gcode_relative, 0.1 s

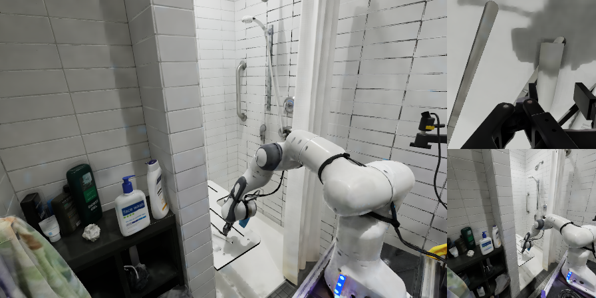R 658 -133 -257, 26 6 -96, -30 95 -2, 46. Camera -84 602 639, 67 -66 -34, -71 -70 -4

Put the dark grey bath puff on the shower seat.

G91 G1 X-20.0 Y3.8 Z17.8 A-0.9 B1.8 C5.3 S46.9
